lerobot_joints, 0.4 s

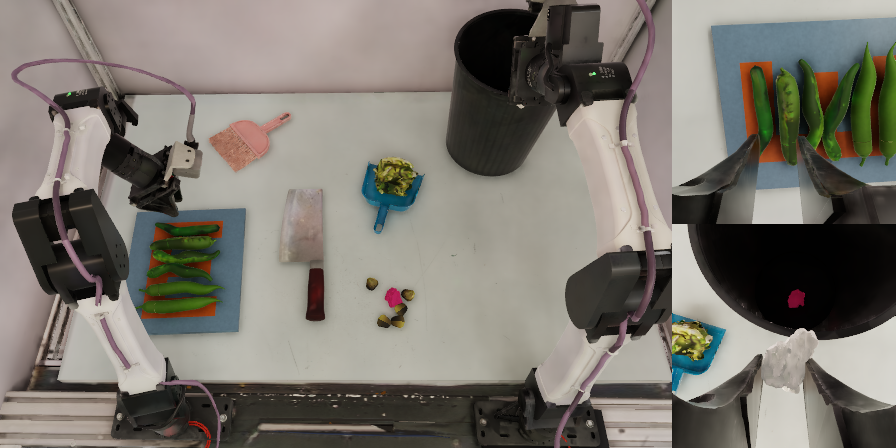R joints 5 101 111 -48 3 1, 473 -277 316, 80 1 -60, 2 -100 2, 27. L joints 13 114 102 -89 33 106, 352 323 149, -1 -57 -82, -100 0 1, 26. Camera -174 6 968, 51 3 -86, 2 -100 -2
{"right_j1.pos": 4.7, "right_j2.pos": 101.2, "right_j3.pos": 111.5, "right_j4.pos": -47.6, "right_j5.pos": 3.3, "right_j6.pos": 1.3, "right_grip.pos": 33, "left_j1.pos": 13.1, "left_j2.pos": 113.6, "left_j3.pos": 102.1, "left_j4.pos": -88.5, "left_j5.pos": 32.8, "left_j6.pos": 105.7, "left_grip.pos": 31}

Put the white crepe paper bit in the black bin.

{"right_j1.pos": 1.5, "right_j2.pos": 114.4, "right_j3.pos": 129.1, "right_j4.pos": -45.9, "right_j5.pos": 1.5, "right_j6.pos": 0.9, "right_grip.pos": 20, "left_j1.pos": 13.1, "left_j2.pos": 113.6, "left_j3.pos": 102.1, "left_j4.pos": -88.5, "left_j5.pos": 32.8, "left_j6.pos": 105.7, "left_grip.pos": 31}
